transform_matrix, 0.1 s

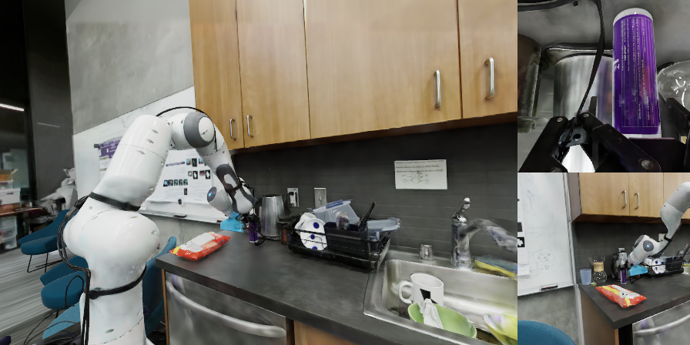R 714 151 235, 82 -2 -57, 2 100 -1, 77. Camera -175 -526 524, 82 57 -2, 57 -82 -6
matrix: -0.571 0.020 0.821 0.714 0.003 1.000 -0.022 0.151 -0.821 -0.010 -0.571 0.235; gripper: 0.077

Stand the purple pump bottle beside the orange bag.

matrix: -0.575 0.017 0.818 0.714 0.010 1.000 -0.013 0.152 -0.818 0.001 -0.575 0.234; gripper: 0.076
